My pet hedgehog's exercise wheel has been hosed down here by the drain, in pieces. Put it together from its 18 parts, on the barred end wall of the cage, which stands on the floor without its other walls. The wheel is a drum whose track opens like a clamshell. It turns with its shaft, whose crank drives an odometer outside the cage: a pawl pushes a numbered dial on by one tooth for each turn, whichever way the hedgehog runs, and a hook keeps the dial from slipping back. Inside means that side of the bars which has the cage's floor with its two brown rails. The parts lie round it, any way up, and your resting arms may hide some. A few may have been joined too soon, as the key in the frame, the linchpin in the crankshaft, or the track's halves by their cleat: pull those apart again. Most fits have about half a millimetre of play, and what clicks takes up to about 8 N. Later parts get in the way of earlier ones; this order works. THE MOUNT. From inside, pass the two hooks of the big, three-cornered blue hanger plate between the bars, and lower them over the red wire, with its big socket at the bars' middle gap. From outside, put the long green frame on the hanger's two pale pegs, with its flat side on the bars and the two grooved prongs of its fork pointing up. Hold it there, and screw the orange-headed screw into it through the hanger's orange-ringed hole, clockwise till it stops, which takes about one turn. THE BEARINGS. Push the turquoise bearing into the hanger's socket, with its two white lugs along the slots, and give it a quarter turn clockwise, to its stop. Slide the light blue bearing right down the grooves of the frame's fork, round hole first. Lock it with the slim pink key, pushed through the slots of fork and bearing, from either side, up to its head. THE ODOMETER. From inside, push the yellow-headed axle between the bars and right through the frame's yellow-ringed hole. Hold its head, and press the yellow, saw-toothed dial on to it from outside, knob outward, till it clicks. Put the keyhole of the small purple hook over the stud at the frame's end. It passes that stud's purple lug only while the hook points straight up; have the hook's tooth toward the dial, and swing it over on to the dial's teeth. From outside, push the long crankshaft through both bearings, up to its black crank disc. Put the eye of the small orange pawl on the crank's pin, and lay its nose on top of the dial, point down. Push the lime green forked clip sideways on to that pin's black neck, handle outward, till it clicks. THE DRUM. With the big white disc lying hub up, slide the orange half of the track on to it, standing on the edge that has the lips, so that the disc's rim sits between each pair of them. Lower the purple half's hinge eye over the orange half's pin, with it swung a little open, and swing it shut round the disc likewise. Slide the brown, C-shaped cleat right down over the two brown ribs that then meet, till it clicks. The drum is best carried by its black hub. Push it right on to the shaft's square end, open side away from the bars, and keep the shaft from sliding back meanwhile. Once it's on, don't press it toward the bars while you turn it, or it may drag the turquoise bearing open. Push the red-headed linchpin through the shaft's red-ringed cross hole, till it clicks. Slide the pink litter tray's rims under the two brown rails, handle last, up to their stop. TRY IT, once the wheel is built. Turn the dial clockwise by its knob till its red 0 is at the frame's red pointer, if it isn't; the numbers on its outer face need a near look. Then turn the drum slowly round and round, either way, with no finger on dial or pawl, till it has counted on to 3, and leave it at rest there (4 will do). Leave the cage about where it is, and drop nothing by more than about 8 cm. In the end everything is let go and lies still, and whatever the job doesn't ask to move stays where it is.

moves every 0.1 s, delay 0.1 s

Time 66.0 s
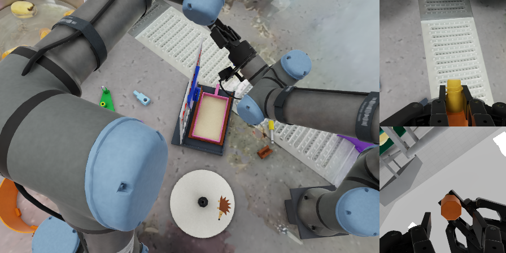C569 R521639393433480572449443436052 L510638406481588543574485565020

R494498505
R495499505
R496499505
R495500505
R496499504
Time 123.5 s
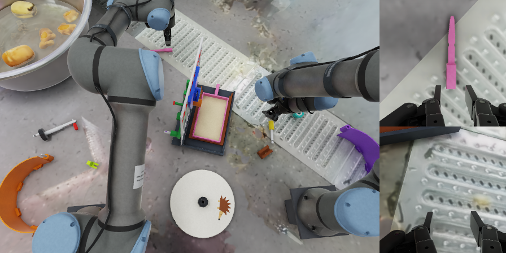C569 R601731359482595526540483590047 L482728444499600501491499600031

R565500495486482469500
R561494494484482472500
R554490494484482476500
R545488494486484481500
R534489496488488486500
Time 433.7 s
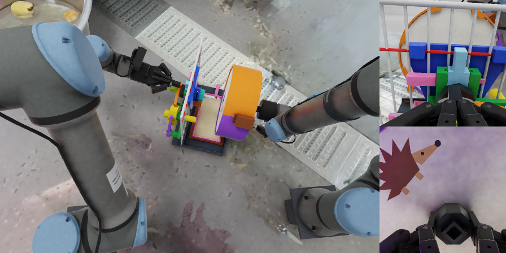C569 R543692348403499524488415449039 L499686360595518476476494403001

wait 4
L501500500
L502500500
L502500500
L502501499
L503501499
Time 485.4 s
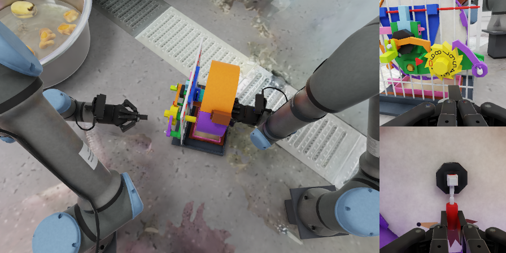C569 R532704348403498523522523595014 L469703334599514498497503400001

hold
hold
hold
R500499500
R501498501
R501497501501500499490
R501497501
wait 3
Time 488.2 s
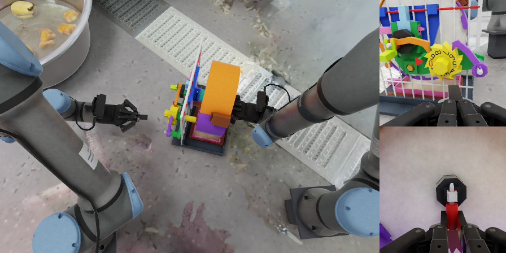C569 R532700349403498523523520595023 L469703334599514498497503400001

R500501499499500500539
R500494501500500499527
R499487503502500500515
R500485504
R500485503
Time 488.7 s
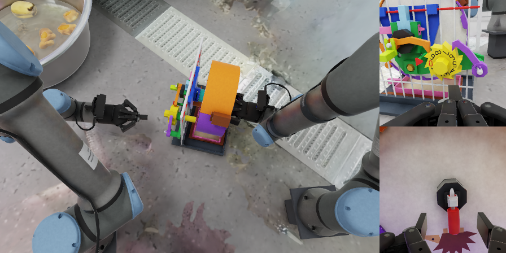C569 R532697349403499523523519595062 L469703334599514498497503400001

R500485504502500500500
R499485503
R500491503
R500496501
hold
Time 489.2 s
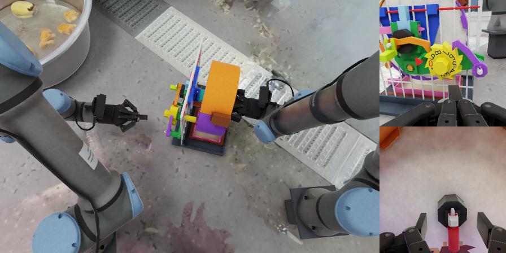C569 R532693350403498523523518596062 L469703334599514498497503400001

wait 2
R497499501501499500500
R494499502
R492499502
R493500501500500499500
R494500501
R495500502
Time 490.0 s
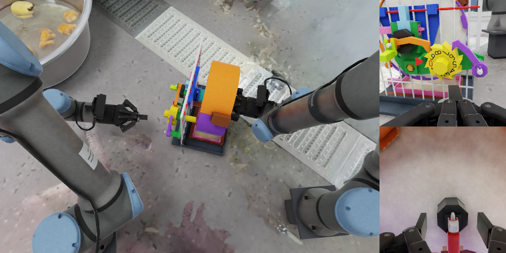C569 R530693351403499523522517596062 L469703334599514498497503400001

R496499502
R496500502
R496500501
R496500501
R497501501
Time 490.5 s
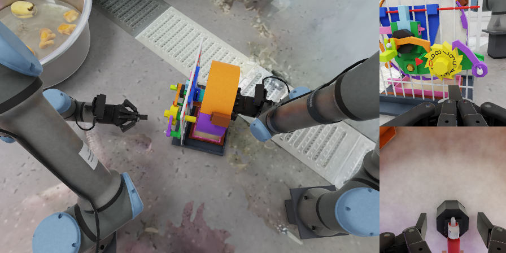C569 R528692351403499523522517596062 L469703334599514498497503400001

R497501501
R497501501
R498501500
R498501500
R498501500
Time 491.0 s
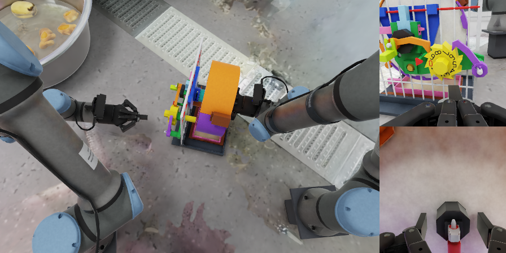C569 R527692351403499523522517596062 L469703334599514498497503400001

R497501501
R497501501
R497501501
R497501501
R497501501
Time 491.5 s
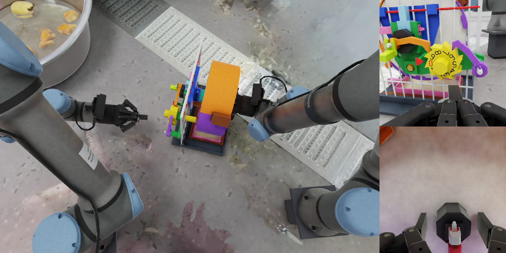C569 R526692352403499523522517596062 L469703334599514498497503400001

R498501501
hold
hold
R500501500501500500460
R500501500501500500460
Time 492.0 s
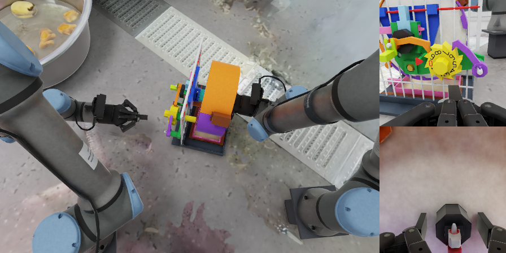C569 R525692352403499523522517596062 L469703334599514498497503400001

R500501500501500500460
R500501500500500500460
R500501500500500500461
R500501500500500500461
R500501499500500499461
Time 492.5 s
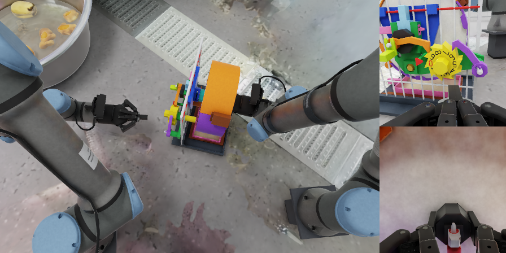C569 R525692352403498523522516596039 L469703334599514498497503400001

hold
hold
hold
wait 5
R500500500480500505490
R500500500461500509490
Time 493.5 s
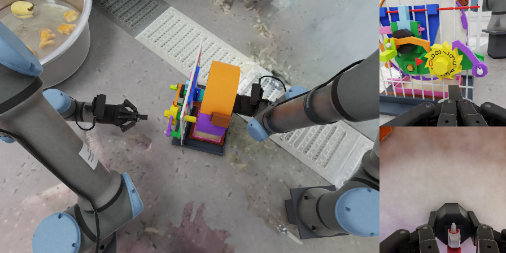C569 R525692352403499523522519596039 L469703334599514498497503400001

R500500499446499513490
R500500499448499513490
R500500499447499513490
R500500499447499513490
R500500500447499513490
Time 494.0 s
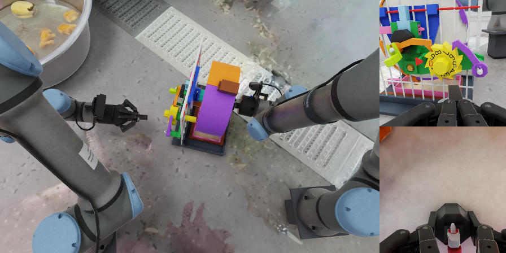C569 R525693352403499523511587547039 L469703334599514498497503400001

R500500499448499513490
R500500500448500513490
R500500499448500513490
R500499500447500513490
R499499500447499513490
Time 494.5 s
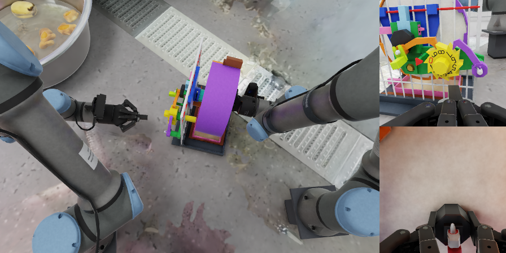C569 R525693352403499523492594468039 L469703334599514498497503400001

R499499500447499513490
R500499500448499513490
R500499500448499513490
R500499500448499513490
R500499500447500513490
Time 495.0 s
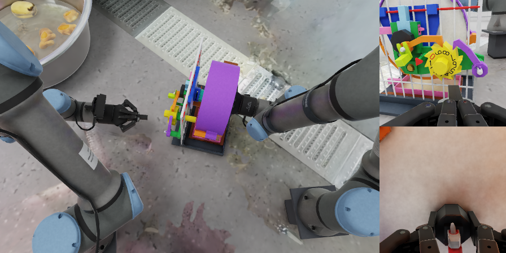C569 R525693352402500522479536409039 L469703334599514498497503400001

R500499500447500513490
R500500500447500513490
R499498500448500514490
R499499500448500513490
R500499500448500513490
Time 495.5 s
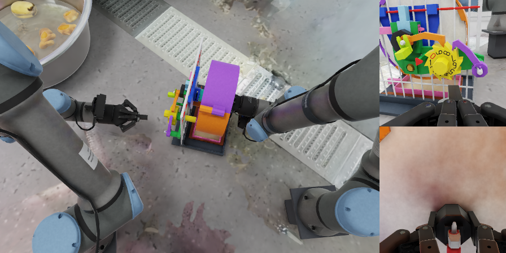C569 R525693351403499523480453414039 L469703334599514498497503400001

R500499500447499513490
R500498501448499514490
R500498501448499514490
R500499501448500513490
R500499501447500513490
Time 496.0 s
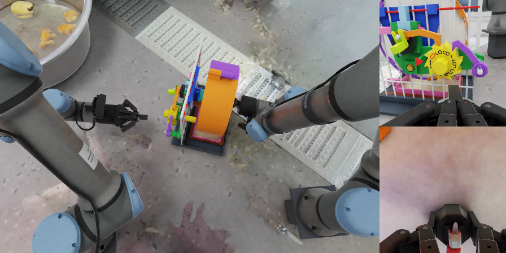C569 R525693351402499522496403477039 L469703334599514498497503400001

R500499501447500513490
R500499500448500513490
R500500500448499513490
R500500500447499513490
R500500500447499513490
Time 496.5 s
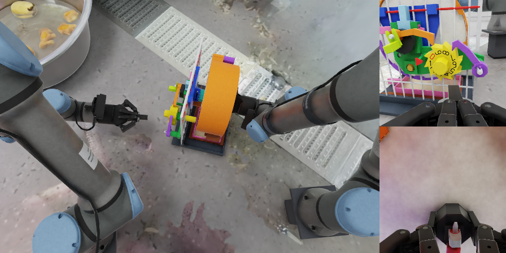C569 R525692352403498522514419557039 L469703334599514498497503400001

R500500500447500512490
R500500500447500512490
R500500500447500513490
R500500500447499513490
R500500500447499513490
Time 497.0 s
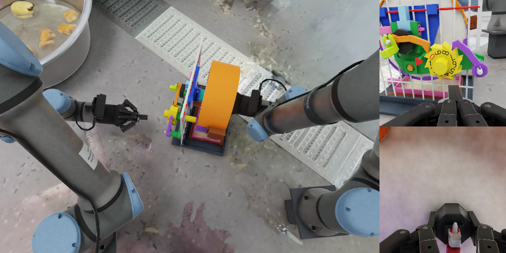C569 R525692352403499523523491597039 L469703334599514498497503400001

R500501500447499513490
R500500500447500513490
R500500500448500513490
R500500499448499513490
R500500499448499513490
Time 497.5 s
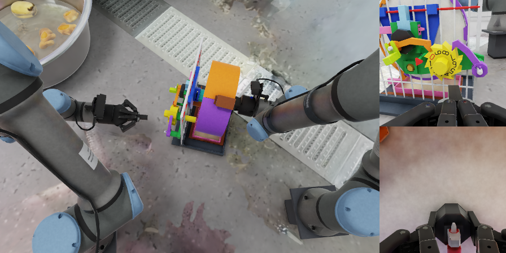C569 R525692352403499523516569570039 L469703334599514498497503400001

R500500499466499508490
R500500499485500504490
hold
hold
hold
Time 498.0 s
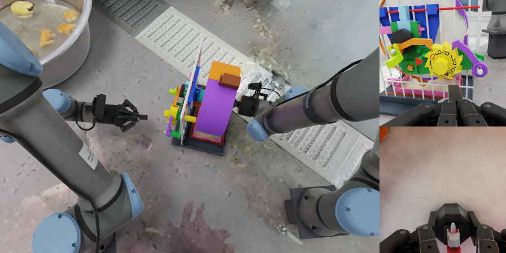C569 R525693352403499523510588547039 L469703334599514498497503400001

hold
R500500500500499500523
R500500500500499500523
R500500500500500500523
R500500500500501500518
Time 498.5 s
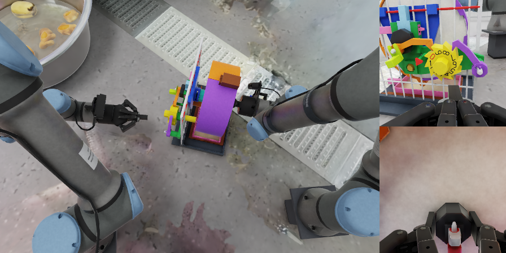C569 R525693352403499522510588547056 L469703334599514498497503400001

R505500499500502500506
R509499498500502500500
R511499498
R510499499501503500500
R510499499
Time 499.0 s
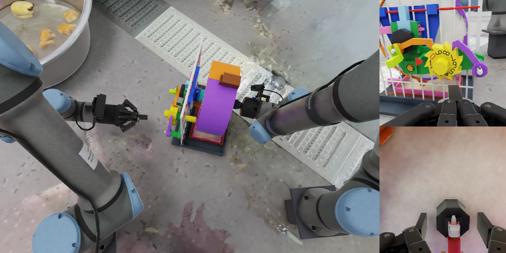C569 R528693351403499525511588546062 L469703334599514498497503400001

R510499499500503500500
R508499499
R507499499500503500500
R506499499
R506499499
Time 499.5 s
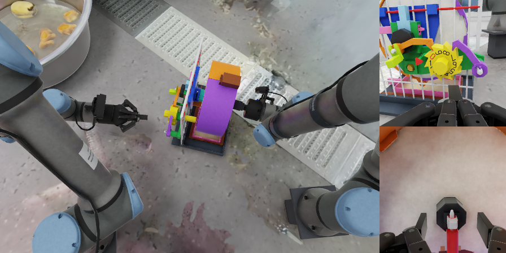C569 R532693350404499529513588546062 L469703334599514498497503400001

R505499499500501500500
R506499499
R505499500500502500500
R504499500
R503499500
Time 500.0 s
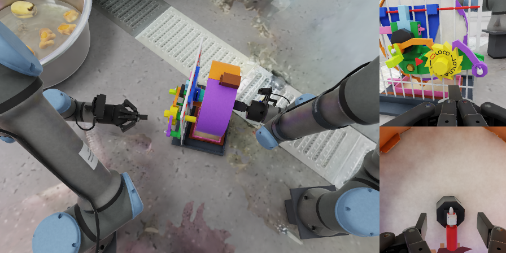C569 R534693350405499531514588546062 L469703334599514498497503400001

R503499500
R503499500500501500500
R503499500
R503499500
R503499500501501500500
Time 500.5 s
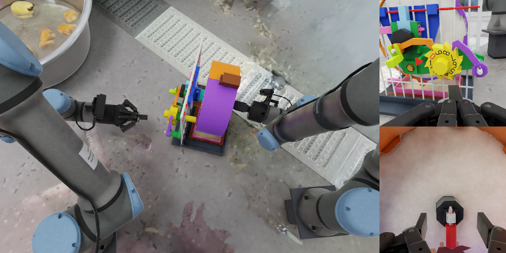C569 R535693350405500532515588545062 L469703334599514498497503400001

R503499499
R503499500
R503499500
R503499500500501501500
R503499499
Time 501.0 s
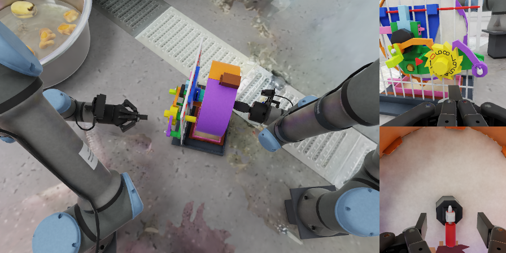C569 R537693350405499532515588546062 L469703334599514498497503400001

R503499499
R502500500
R501500500522501492500
R500500501544501484500
R500500500562501477500
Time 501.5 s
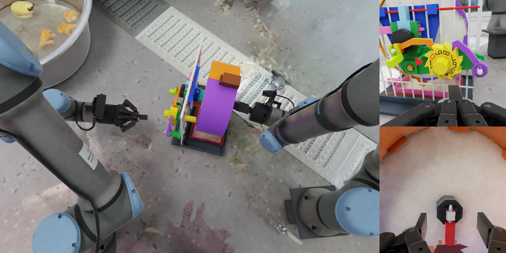C569 R537693349406499534522573564062 L469703334599514498497503400001

R500499501561501477500
R500499500561501477500
R500499500561501478500
R500499500562501478500
R500499501562501478500
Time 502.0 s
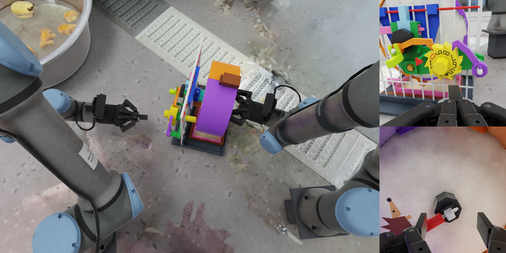C569 R537692349406499534533480592062 L469703334599514498497503400001

R501501500561501477500
R501501500561501477500
R500501500561501477500
R500500500561501477500
R500500500561501477500
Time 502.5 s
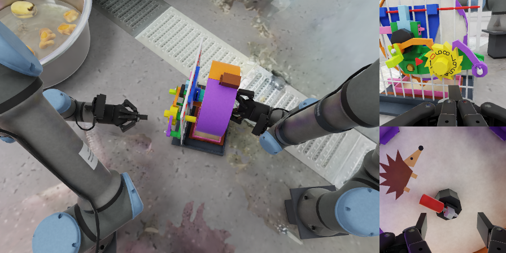C569 R537692349406499534512406531062 L469703334599514498497503400001

R500500500561501477500
R500500500561500478500
R500500500561500478500
R500500500561500477500
R500500501561501477500
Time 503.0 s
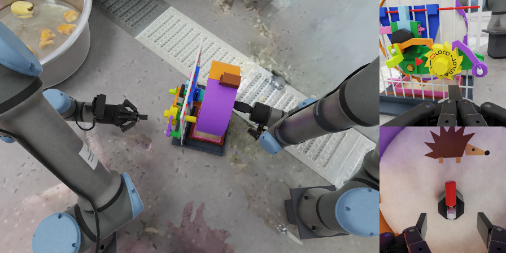C569 R537693349406499533480423440062 L469703334599514498497503400001

R500500501561501478500
R500499501562501478500
R500500501561501478500
R501500501561501477500
R500500501561501478500
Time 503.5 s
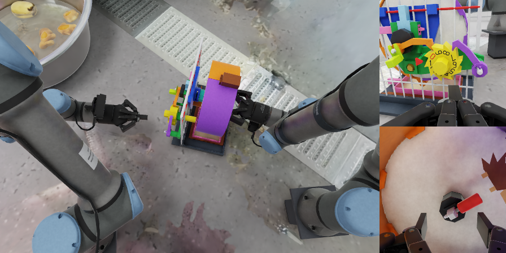C569 R537693349406499533467514407062 L469703334599514498497503400001

R500499500561501478500
R500499500561501478500
R500500500561501477500
R500500501562501477500
R500499501561501477500
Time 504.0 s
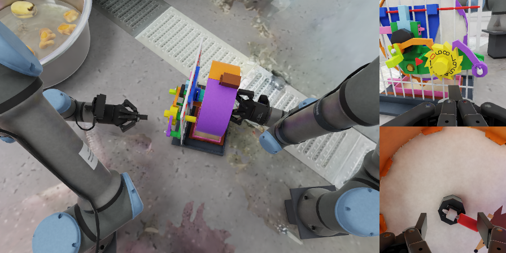C569 R537693349406499534486592463062 L469703334599514498497503400001

R500499501561501478500
R500499500561501478500
R500499500561500478500
R500500499561500477500
R500500500561501477500
